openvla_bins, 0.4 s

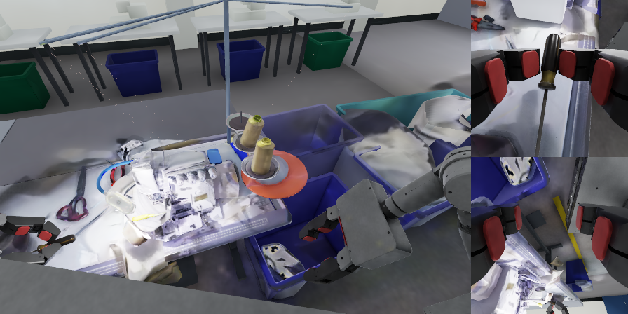R 223 297 679, -38 64 67, -9 70 -71, 106. L -551 266 694, 58 29 76, 46 65 -60, 7. Base. Head 8 45. Camera 774, 1 -71 -71

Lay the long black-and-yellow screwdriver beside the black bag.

128 128 128 128 128 128 254 122 154 141 127 117 112 0 128 128 129 128 128
